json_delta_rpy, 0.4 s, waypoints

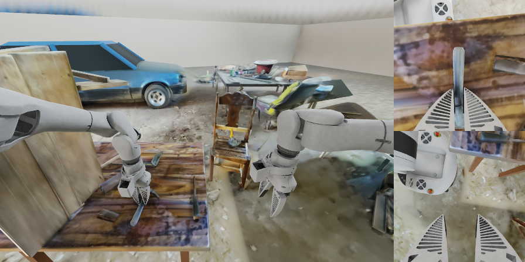R 420 -236 146, 0 0 -100, 98 18 1, 71. L 508 267 32, 0 0 -100, 9 100 0, 19. Base. Camera 48 25 667, 87 0 -50, 0 -100 0

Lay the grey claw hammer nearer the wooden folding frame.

{"right": {"position": {"x": 0.1, "y": 0.0, "z": -0.1}}, "left": {"position": {"x": 2.3, "y": -0.8, "z": -5.4}, "rotation": {"roll": 0.3, "pitch": -0.4, "yaw": 0.0}, "grip": 0.41}, "base": {"forward": -0.1, "left": 0.1, "turn_left": 0.0}}
